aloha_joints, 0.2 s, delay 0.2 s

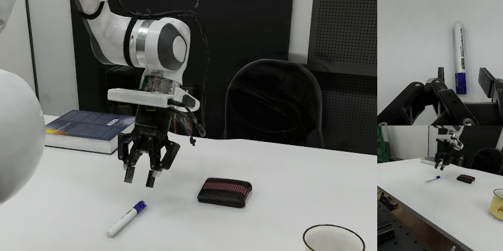R joints 6 45 -2 -90 6 105 8, 552 65 76, -51 4 -86, 11 99 -2, 45. Camera -232 -335 525, 88 33 -35, 35 -94 0
[0.111, 0.794, -0.032, -1.564, 0.111, 1.831, 0.140, 0.54]

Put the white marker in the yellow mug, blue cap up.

[0.106, 0.832, -0.037, -1.504, 0.156, 1.790, 0.144, 0.54]
